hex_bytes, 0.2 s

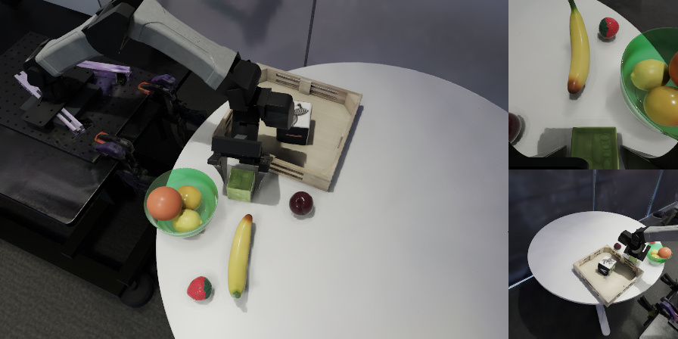R -28 738 427, -11 74 -67, -98 1 18, 74. Camera 770, 0 85 53, 100 0 0

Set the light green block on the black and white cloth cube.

8067FD7FF800800800002
